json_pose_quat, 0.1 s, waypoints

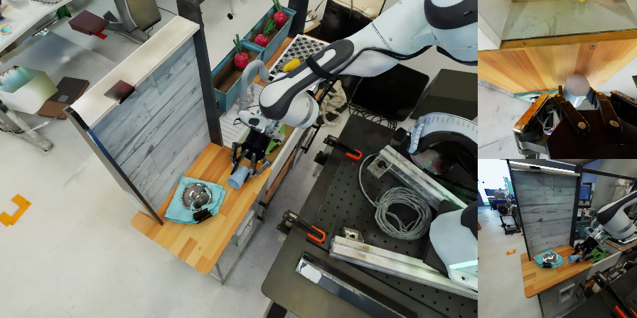R 552 48 26, 3 74 -67, -100 2 -1, 44. Camera 316 408 848, 29 -43 -86, -83 -55 0
{"arm": {"position": [0.552, 0.048, 0.026], "rotation": [0.294, -0.641, 0.653, 0.278], "gripper": 0.044}}

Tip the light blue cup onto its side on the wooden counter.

{"arm": {"position": [0.542, 0.056, 0.018], "rotation": [0.280, -0.650, 0.649, 0.280], "gripper": 0.067}}
